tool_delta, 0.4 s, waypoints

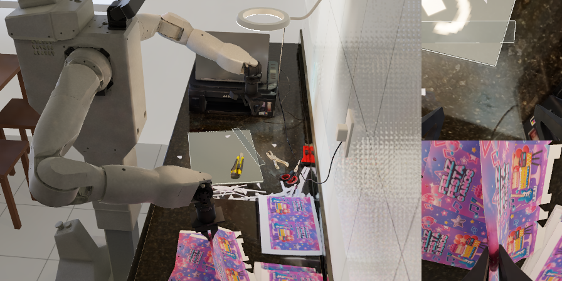R -1 1147 1129, 12 99 3, 98 -12 16, 9. L 190 1193 2016, 0 100 1, -33 -1 94, 89. Camera 1282, 0 56 83, 100 0 0

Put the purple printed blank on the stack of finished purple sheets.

R496405556500499500491 L500500500500500500501
